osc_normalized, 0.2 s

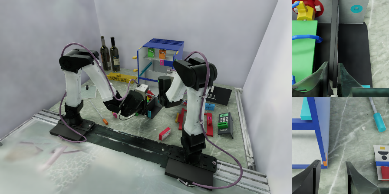R 369 -128 105, 99 -4 -17, -4 -100 1, 24. L 218 -15 67, 95 -20 -25, -20 -98 1, 8. Camera -447 -266 627, 77 29 -58, 35 -94 0

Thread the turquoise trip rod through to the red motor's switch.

[-0.100, -0.079, -0.044, 0.012, 0.067, 0.034, 0.46, 0.000, 0.000, 0.000, 0.000, 0.000, 0.000, 1.00]
